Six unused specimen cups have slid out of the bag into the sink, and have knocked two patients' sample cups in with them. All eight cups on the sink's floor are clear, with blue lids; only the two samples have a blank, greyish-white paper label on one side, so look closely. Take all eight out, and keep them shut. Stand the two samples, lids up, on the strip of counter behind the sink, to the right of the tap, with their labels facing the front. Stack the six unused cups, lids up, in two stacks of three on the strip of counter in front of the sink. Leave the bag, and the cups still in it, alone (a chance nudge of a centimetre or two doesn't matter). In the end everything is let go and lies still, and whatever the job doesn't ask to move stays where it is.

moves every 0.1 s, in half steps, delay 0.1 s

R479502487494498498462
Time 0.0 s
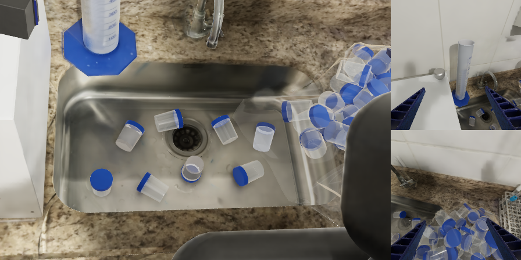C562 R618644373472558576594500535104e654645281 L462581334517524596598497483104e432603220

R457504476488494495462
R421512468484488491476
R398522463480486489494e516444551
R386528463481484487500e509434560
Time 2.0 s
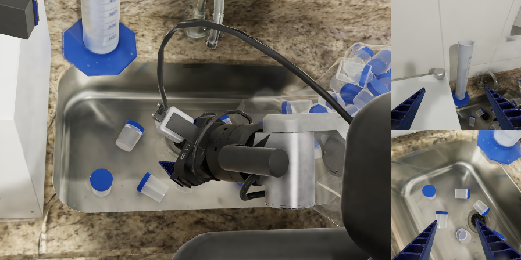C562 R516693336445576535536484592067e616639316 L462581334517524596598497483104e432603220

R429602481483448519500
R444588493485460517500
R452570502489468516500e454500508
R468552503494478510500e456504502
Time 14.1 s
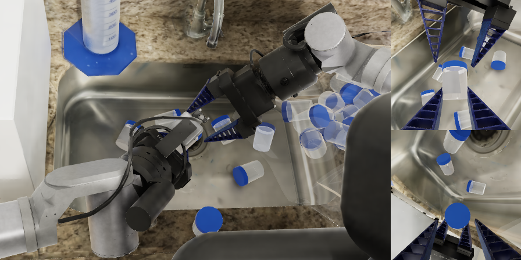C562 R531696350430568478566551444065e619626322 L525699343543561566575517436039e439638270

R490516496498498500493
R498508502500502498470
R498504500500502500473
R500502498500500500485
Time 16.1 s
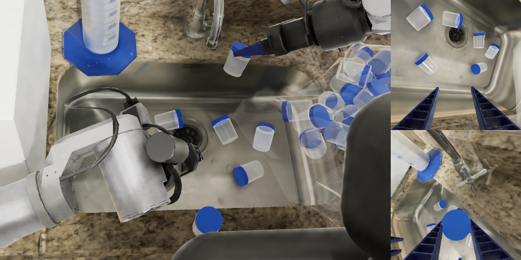C562 R552681390426565518555543571045e628622321 L524697328530588537578455544057e446646273

R545494578565472479490 L491532516457404476500e557562487
R530512551541482484490 L485544525463404476500e557560477
R515524529522492491490 L480550535467402476500
R507518512510498496490 L470564551473400477500
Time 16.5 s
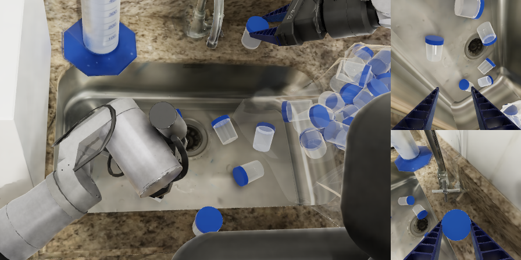C562 R560681404430564531543503590045e628622320 L523704332524593529519467592057e457657271

R506508504 L467572565479398477500
L451568568488396489500
L439558569496394502500
L444538552502410510500
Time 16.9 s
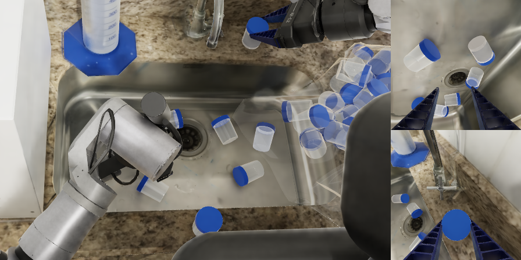C562 R561683405431564533543500591045e627624320 L514717347511593534444478580057e470665268

L446522536505426518500
L463518524505452516500
L477522517503472512500
L484514507502486508500e499494514
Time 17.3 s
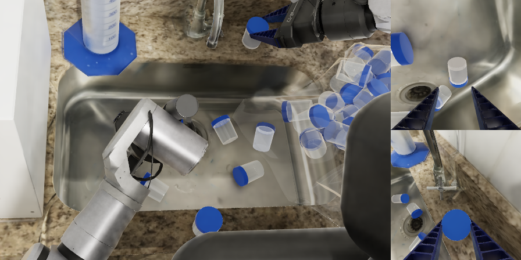C562 R561683405431564533543500590045e627624320 L504722355484592537416468544057e481668270

Re494510500 L498506500e490494510
Re494510500 L496500500
hold
hold
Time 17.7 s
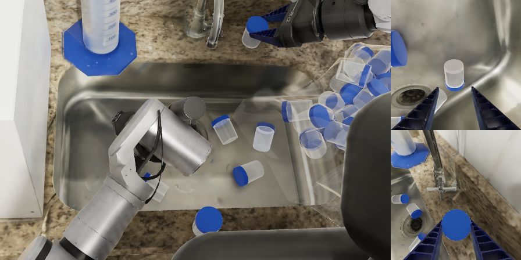C562 R560683405430564533542500591045e627625320 L503723355481591537415466540057e481667272

hold
hold
hold
hold
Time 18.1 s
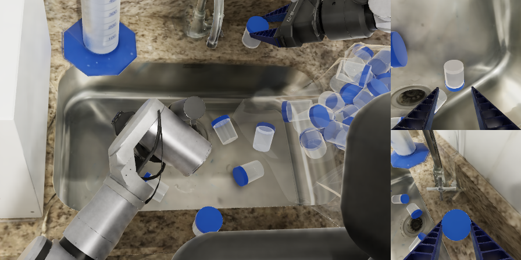C562 R561683405430564533543500590045e627625320 L503723355481591537415466540057e481667272

hold
hold
hold
R498512498 L496520506500498500500
R498522498500500498490 L493540512500496500500
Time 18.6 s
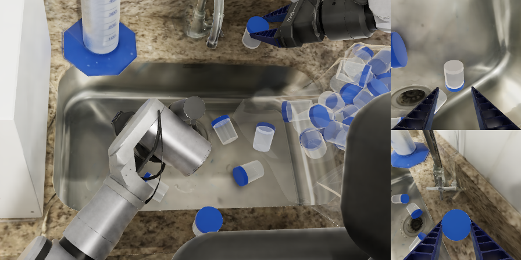C562 R561683405430564533543500590045e627625320 L503724355481591537415466540057e481667272

R500520500 L491548514
R502512500 L493546516e491492516
R502508500502500498522 L493532512e485490517
R502504500502498498522 L494516506
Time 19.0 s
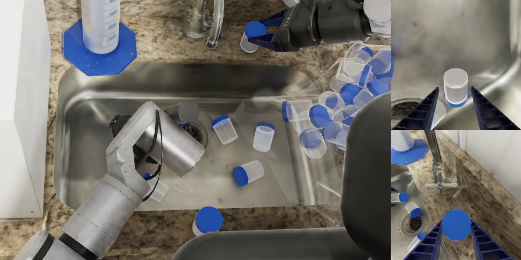C562 R560686405431565533543500590047e626626320 L501733358480591536414466539057e481667274

R506496498500498500515 L500508504500500500472
R510492498 L500504502500498500472
R520480495 L502502502500500498483
R529474489 L502500500500500498489e486492509
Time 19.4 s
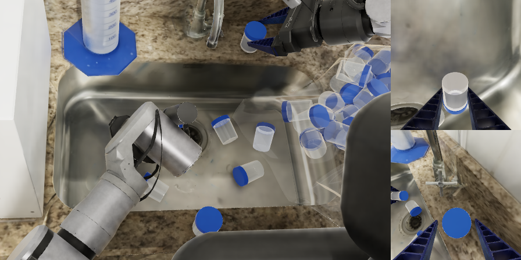C562 R562686404431565532542500591065e628626319 L501734359480591536414466539040e480666275

R535468486 L502482500500502498489e478490509
R535466482e543498480 L504464498502504500489
R520472465480516503500e537494482 L537440490511522488490
R502478450460530508500 L561428477515540477490
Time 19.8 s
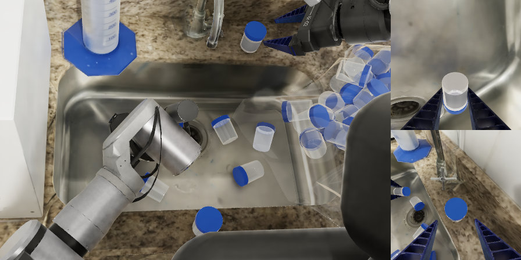C562 R568680400432566532545503589065e635624317 L502730358483591538415467541040e476664275

R483490435446538508500 L572414465521552473490
R471500427434548507500 L578402461527556473490
R457506422434552505500 L572406459527550475490
R453510424436556505500 L564414463527542479490
